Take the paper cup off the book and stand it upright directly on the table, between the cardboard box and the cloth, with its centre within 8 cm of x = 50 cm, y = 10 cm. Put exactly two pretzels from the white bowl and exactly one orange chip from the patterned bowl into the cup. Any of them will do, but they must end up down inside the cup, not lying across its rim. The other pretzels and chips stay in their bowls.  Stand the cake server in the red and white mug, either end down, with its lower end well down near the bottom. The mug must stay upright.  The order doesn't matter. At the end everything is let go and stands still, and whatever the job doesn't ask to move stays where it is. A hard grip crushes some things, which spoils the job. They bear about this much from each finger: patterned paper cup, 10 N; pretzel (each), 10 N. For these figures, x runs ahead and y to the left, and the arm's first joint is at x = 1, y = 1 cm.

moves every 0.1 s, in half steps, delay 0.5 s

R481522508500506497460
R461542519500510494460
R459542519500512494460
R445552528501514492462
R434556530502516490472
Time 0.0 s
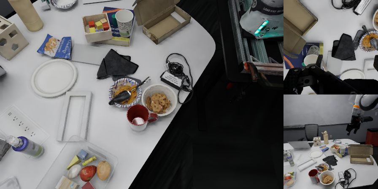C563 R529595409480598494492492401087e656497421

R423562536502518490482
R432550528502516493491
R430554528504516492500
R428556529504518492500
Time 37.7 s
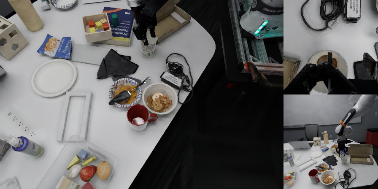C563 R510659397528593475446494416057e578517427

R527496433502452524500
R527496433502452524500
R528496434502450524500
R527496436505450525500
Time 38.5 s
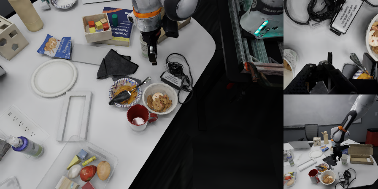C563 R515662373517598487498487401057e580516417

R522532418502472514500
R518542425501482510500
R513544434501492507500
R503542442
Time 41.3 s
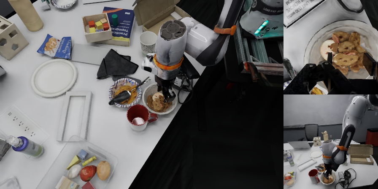C563 R522679340503600493536492407057e575527398

R505510503500490500500
R510520505500482500500
R512532505500476500500
R514540507499472498500
R508532506499478498500
R504530505499484498500
R498526501497490500500
R494524500497492500500
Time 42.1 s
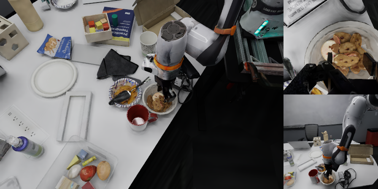C563 R523680341503600494541493409057e574528397

R493518498497492500500
R493518498497494500500
R490520498
R490516498
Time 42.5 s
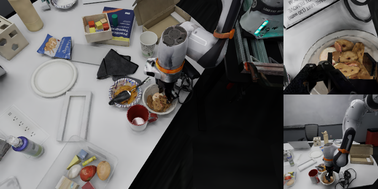C563 R525685342504600494548493412057e573531397

R490518498
R492518496
R490514495
R490510495
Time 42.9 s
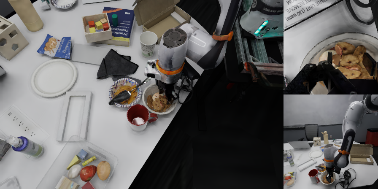C563 R525687342504600494549492413057e572532397

R490508495
R492506496
R492504496
R493504498
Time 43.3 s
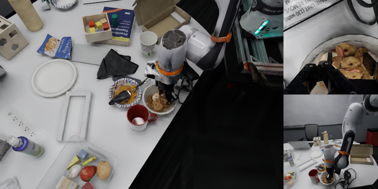C563 R525689342504600493549492413057e571533396

R494504500
hold
hold
hold
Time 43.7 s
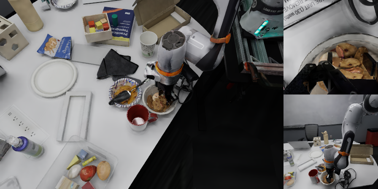C563 R525689341504600493549492413057e570534396

hold
hold
R503498500502500499494
R503498500502500499494
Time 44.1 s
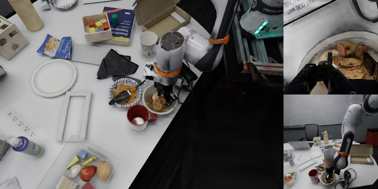C563 R524690341504600493551492414057e570535396

R503498500502500499495
hold
hold
hold
hold
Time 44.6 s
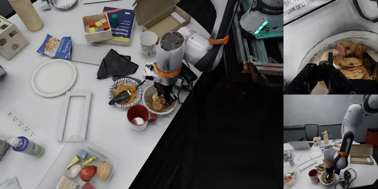C563 R524690341504600493551492414053e570535396

hold
hold
hold
hold
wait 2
